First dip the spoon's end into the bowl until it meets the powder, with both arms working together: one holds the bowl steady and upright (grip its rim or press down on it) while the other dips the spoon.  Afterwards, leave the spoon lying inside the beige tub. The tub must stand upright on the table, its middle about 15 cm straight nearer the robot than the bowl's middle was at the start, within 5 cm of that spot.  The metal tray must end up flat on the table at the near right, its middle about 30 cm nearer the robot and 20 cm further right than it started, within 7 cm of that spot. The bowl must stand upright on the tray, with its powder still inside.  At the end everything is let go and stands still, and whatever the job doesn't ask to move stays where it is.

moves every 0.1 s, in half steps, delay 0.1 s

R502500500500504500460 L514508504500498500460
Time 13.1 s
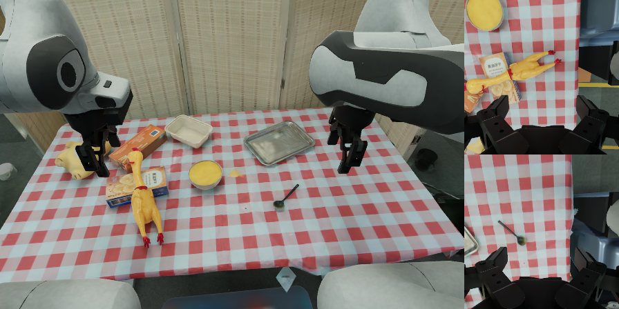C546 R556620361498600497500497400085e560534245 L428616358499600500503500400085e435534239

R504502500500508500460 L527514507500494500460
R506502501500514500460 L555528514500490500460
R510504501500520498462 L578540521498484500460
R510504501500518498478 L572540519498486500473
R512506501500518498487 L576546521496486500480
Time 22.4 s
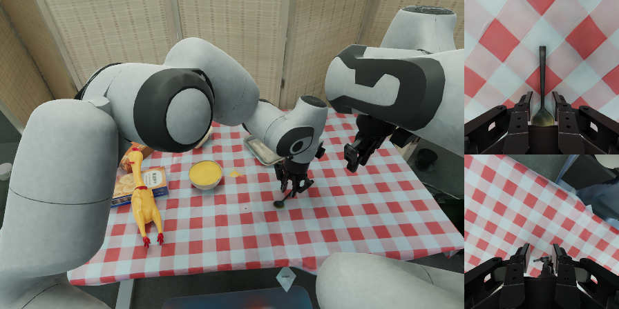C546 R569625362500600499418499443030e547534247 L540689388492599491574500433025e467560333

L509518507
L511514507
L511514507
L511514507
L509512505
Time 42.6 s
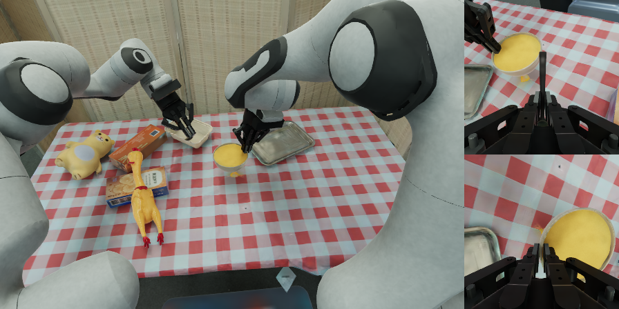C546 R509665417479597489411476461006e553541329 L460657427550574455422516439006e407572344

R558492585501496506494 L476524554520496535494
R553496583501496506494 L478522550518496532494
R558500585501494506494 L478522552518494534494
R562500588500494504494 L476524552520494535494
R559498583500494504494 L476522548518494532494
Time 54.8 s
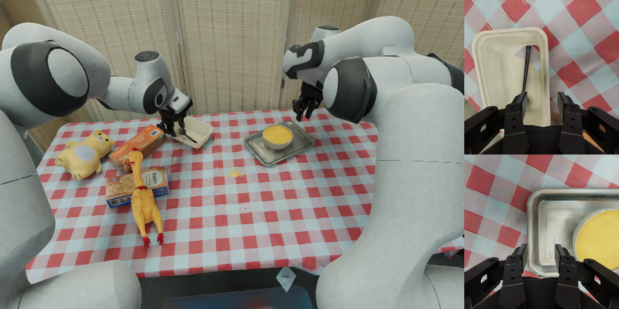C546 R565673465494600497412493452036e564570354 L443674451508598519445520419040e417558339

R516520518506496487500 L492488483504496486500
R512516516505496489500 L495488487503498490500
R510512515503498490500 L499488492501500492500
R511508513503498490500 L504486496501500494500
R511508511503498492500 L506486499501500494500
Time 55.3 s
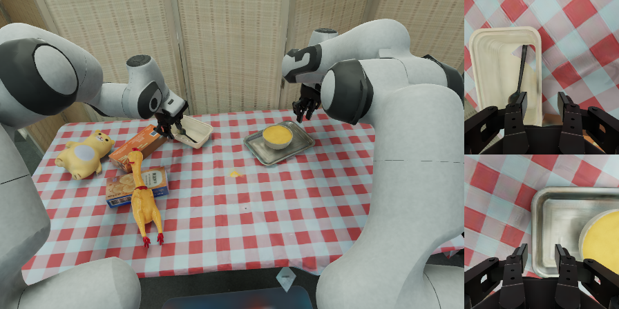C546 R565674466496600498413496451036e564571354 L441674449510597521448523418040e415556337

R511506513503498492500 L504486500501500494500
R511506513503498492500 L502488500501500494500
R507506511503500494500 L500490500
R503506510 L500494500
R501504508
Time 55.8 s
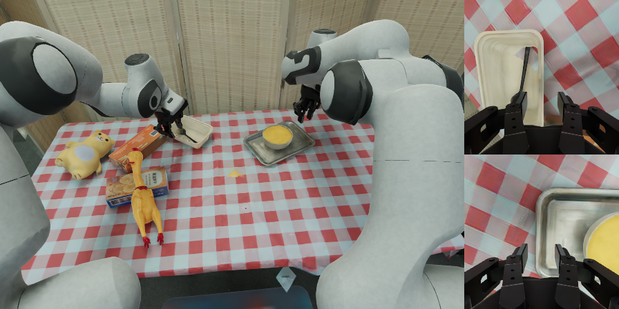C546 R567675467499600499414499450036e563571354 L442673449513597521448525418040e415556336

R499502506
R500500504
hold
hold
hold
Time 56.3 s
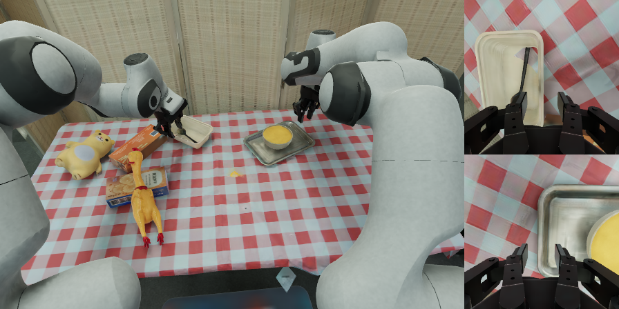C546 R567675468500600500413500451036e563573355 L442672449513597521448525418040e415555336

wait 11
R500510496 L504508502
R500522496 L508516503
R500542496500502500500 L511532507500498500500
R502554496 L515544510
R502556500 L515550512
R504546502 L511544513
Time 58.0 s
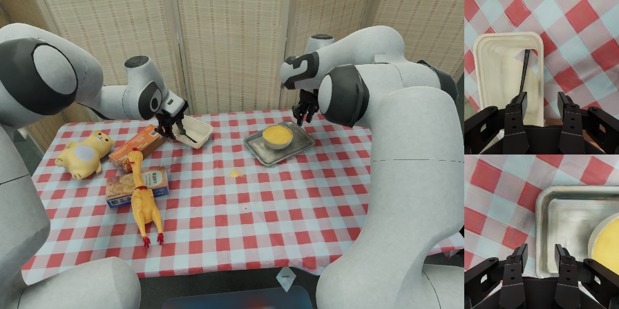C546 R567682467500600498413499451036e563574356 L443676449514597521449526418040e414557337

R504536504 L506538517
R503528506 L502530518
R505522507 L499526522502496504500
R505520509 L499524522502496504500
R505520509 L499526522502496504500
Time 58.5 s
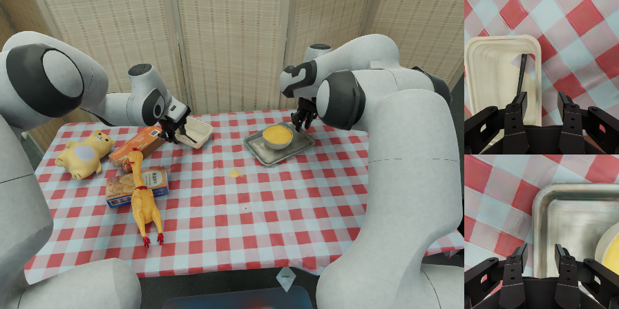C546 R566688466499600498413499451036e564578357 L444681449515597521449526418040e415560339

R505520509 L502526520502496504500
R505522509 L502528520501496506500
R505516511 L500522518501496506500
R505510511 L500518518501496506500
R505506511 L498512518501496506500
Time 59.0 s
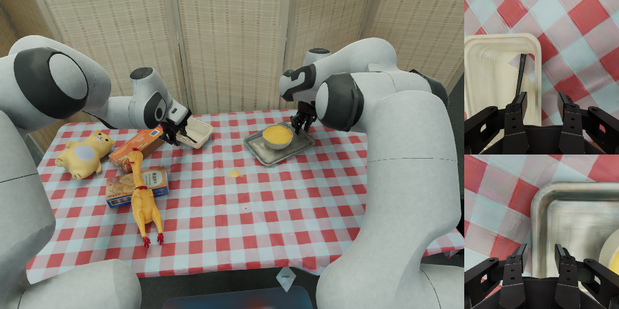C546 R566691466499600498413498451036e564579358 L445683450516597521449526418040e415561341

R507502513 L498510518501496506500
R507502513 L496508516499496506500
R507502511 L496510516499496506500
R505502509 L498510514
R505502507 L499508508
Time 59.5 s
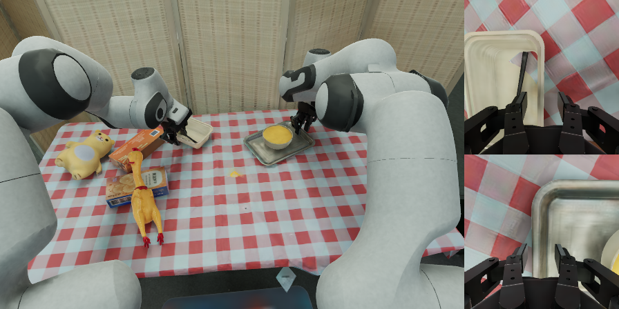C546 R567691467499600499413499451036e564579358 L445684451514597522450526417040e416562342

R504502504 L500506504
hold
L494498497
L495496495
L496496496
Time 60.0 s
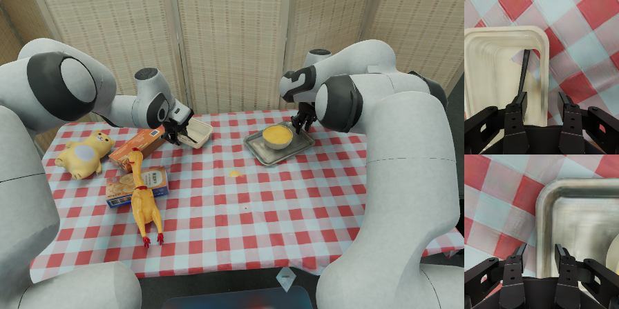C546 R567691467500600500413500452036e564580358 L445685452513597521450525417040e417564343

L498496496
L500496496
L500496496
L500496496
L500496496
L500496496
L500496496
L500496496
L500496496
L500498496
L500498496
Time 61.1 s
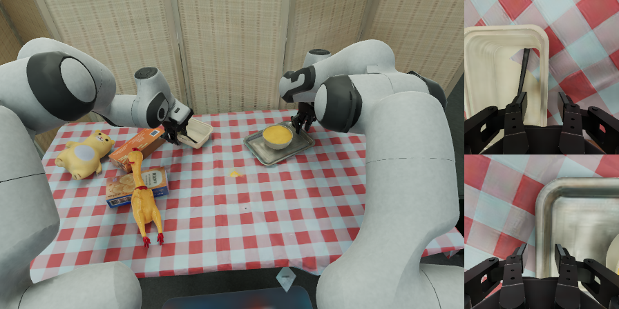C546 R567691467500600500413500451036e563580358 L444685452512597521450525417040e417563343

L501500494
L501500494
L500500496
hold
hold
hold
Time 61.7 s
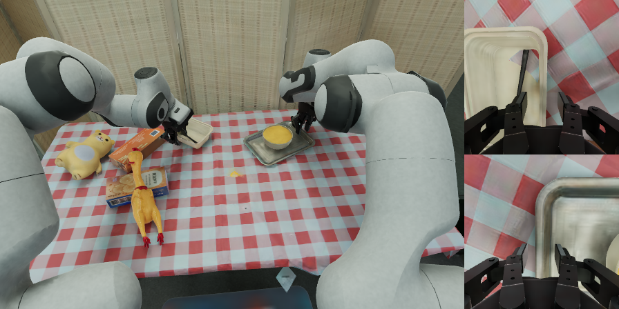C546 R567691467500600500413500451036e563580358 L444685452513597521450524417040e416563342

hold
R498498498500502500464 L500500500502500500460
R498498498500502500464 L500500500502500500460
R498498498500500500466 L500500500502500500461
R498498498500500500481 L500500502502500500477
R498500498498500500486 L500502502502500498490
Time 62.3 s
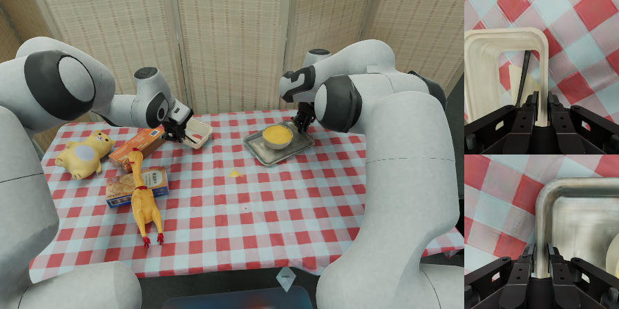C546 R567691468500600500412500452015e563580358 L445684451512597521450524417010e416563342

R498500498498500500486 L500502502502500498490
R498500498498500500486 L500502502500500500490
hold
hold
hold
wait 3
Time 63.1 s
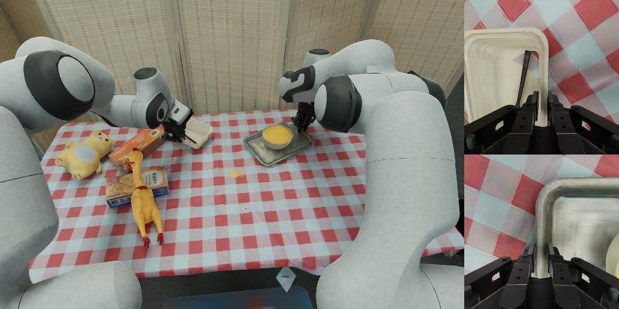C546 R567691467500600500412500452015e563580358 L445684451513597522450525417010e416563342

hold
hold
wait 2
R502492502 L507496509
R502482502 L513492514
R502472500 L524478517500498500490
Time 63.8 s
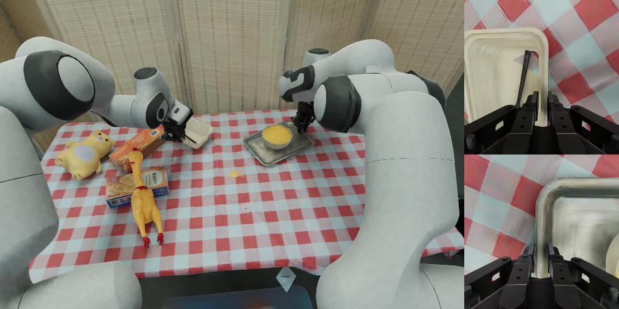C546 R567690467500600499412500452015e563580358 L445684451512597521450524417010e417562342

R504462498 L534464518500496500490
R514462485 L541450493498486500490
R526466471 L544440467496476500490
R528472467 L533446460496478500490
R538480452 L530460433496472500490
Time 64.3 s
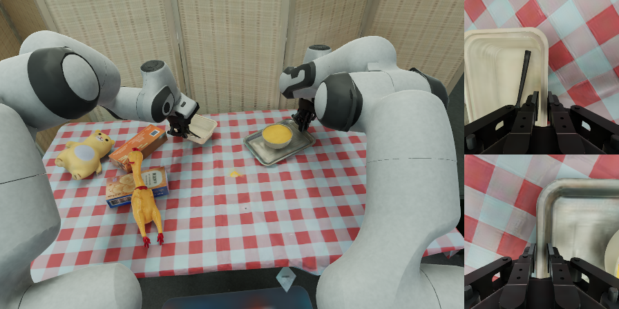C546 R568687466501600498412500452014e563577357 L452678452511597521455524414010e420559340

R545484441 L524476412496468500490
R547488439505498505490 L521488410496468500490
R550488433505496505490 L523492404498466500490
R551488427505494505490 L526490402498462500490
R544488433505494505490 L525488410500464500490
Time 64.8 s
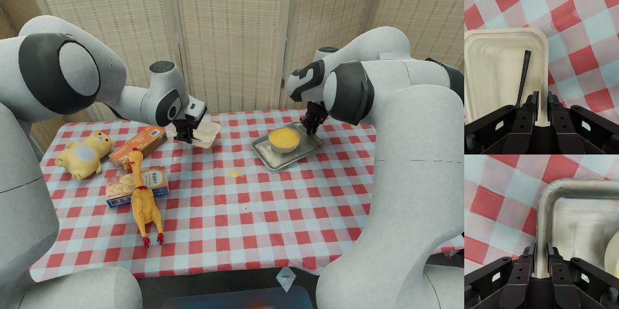C546 R576687458502600498411500454014e566570353 L457676438506598519471520406010e426551334

R544486431505494505490 L525486408502464500490
R545486429506494503490 L527484407502464500490
R540486434506494503490 L522484414502466498490
R540486432506494503490 L523484410502466498490
R542486430505494505490 L523484408504464498490
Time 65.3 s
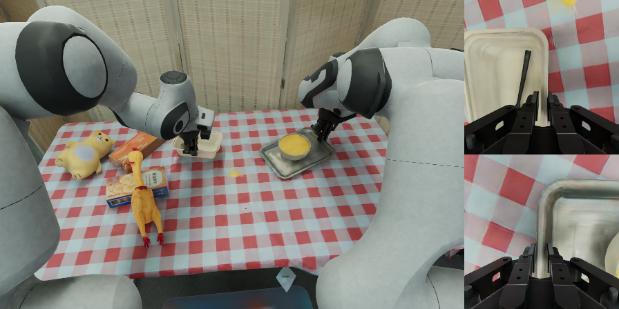C546 R584687448502600497411500454014e569563349 L462676422501598518490518402010e433543326

R540486434505494505490 L522486416504466500490
R542486432505494505490 L524486412506466501490
R542486430506492503490 L527486408506464501490
R538486436506492503490 L524486418506468501490
R538486432506494503490 L524486414506468501490
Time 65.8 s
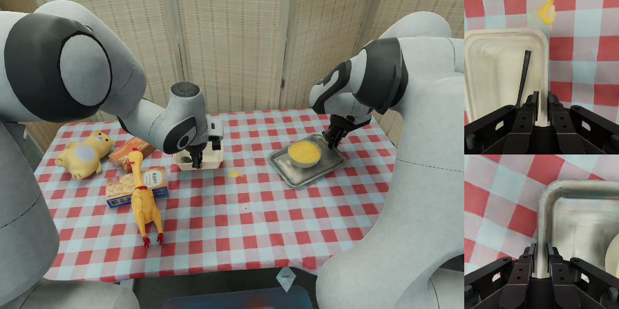C546 R592687438501600497411500454013e572558345 L468676407496598517511517402010e439538318

R540486430508494503490 L524484412506466499490
R538486436508494503490 L523484420506468499490
R540486432508494503490 L526486414506468499490
R540486430508494503490 L526486412508466499490
R536486436508494503490 L524486418508468499490
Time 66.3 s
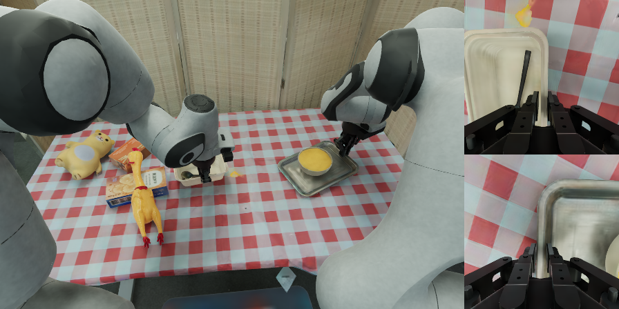C546 R600687429501600497411500454013e574553340 L473676392491598517530519406010e442534310

R538486434506492503490 L524486414506468499490
R540486432506492503490 L524484412506466499490
R535486438508494503490 L521484420506468501490
R538488436508494501490 L522484416506468501490
R538488432508494501490 L522484412508466501490
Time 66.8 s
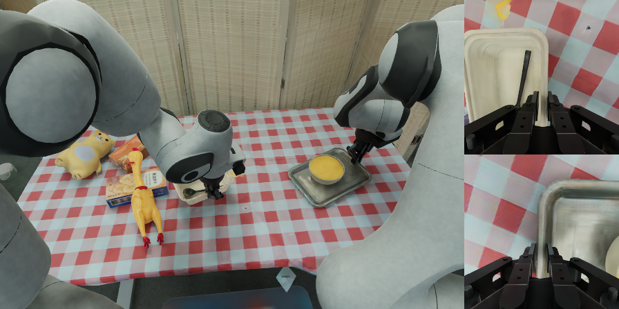C546 R608687419501600497411499454013e577550336 L478676377487598517548521415010e444531303

R533488437508494501490 L522486418506468501490
R540486430508494501490 L522492414506468503490
R543486426508494501490 L524498418506470503490
R535486438508492501490 L517498438506478501490
R531486441508492501490 L511506455506484501490
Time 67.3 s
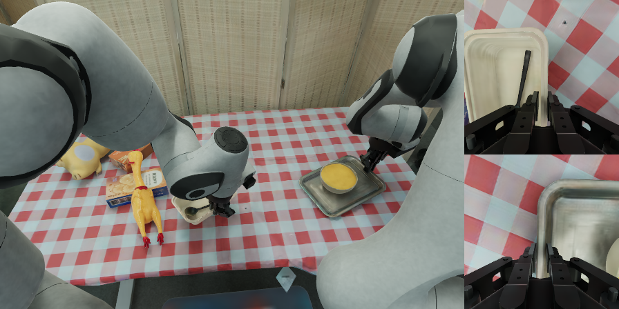C546 R616687409501600497411499454013e579547332 L483677363483597516563523426010e445529297

R526488449508494501490 L505510472506488501490
R522490452508494501490 L502512482504490500490
R519490456508494501490 L504514484502492498490
R512490467508494501490 L507512489
R509494473508494501490 L509518491
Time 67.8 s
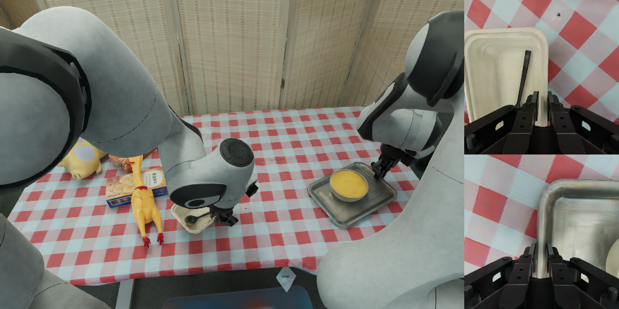C546 R621687402500600496411499454013e581545329 L483679359481597517566526429010e446529296

R507496477508494501490 L511522493
R507500477508494501490 L511524493
R507502477508492499490 L513526495
R509504477508492499490 L514526498
R509506477508492499490 L514526500
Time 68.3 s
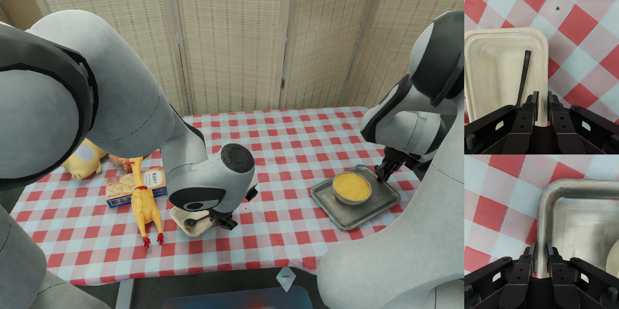C546 R622688400500600497411498454013e582545329 L482681358480596517566526429010e447530298

R508504481508494499490 L516522504
R506502485508494501490 L515516506
R503500488508494501490 L515512506
R501500490508494501490 L515508508
R501500492508494499490 L515508506
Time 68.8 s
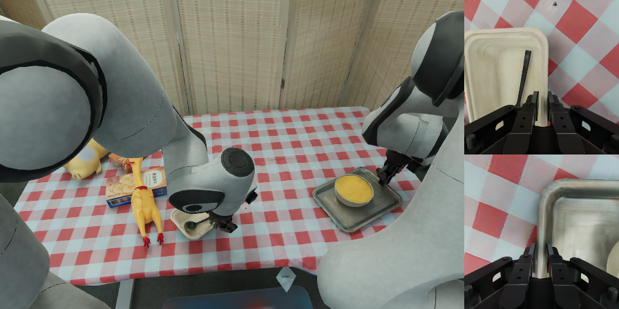C546 R623689398500600497411498454013e582545328 L482683358480596517566526429010e447530300

R501498492508494499490 L515508506
R499498492506494499490 L513508506
R499496494504496500490 L510506503
R496492496 L506504501
R496492498
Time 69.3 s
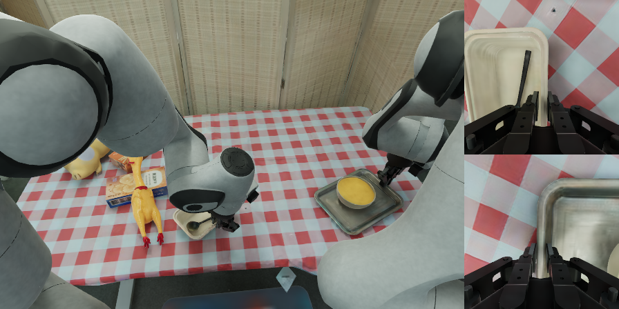C546 R624690397500600500413500451013e583545328 L484684358482597517567525430010e448531301

R496494500
R496496502
R498498502
hold
hold
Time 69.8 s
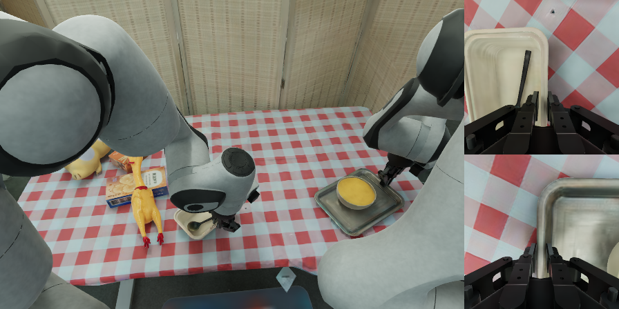C546 R624689397500600500413500451013e583544327 L484684358482597517567525430010e448531302

hold
R498500502500500500523 L498498500500500500530
R498500502500500500523 L498498500500500500530
R498500502500500500523 L498498500500500500530
R498502500500500500513 L498498500500500500518
R500502500 L498498500500500500505
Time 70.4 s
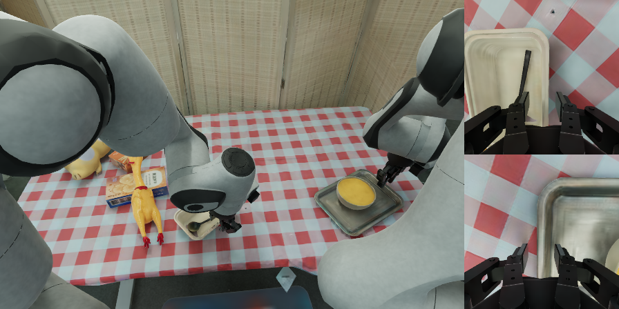C546 R623689397500600501413501451036e583544326 L484684358482597517567525430040e448531301

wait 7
R500494500 L500492498
R500486500 L502484496
R500464500 L505460493
R500440500 L509438489
R498410498 L510408483
R498386496 L507386479
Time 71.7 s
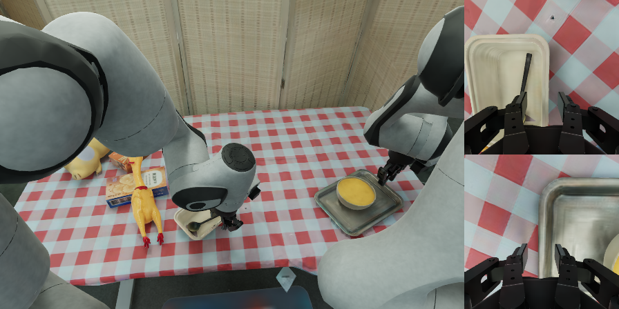C546 R624684398500600501413501451036e581541323 L486679359483597516568523430040e446529296

R497374494 L501374478
R497372492 L497370475
R497390490 L495386477
R497410488 L495406477
R497446488 L495442477
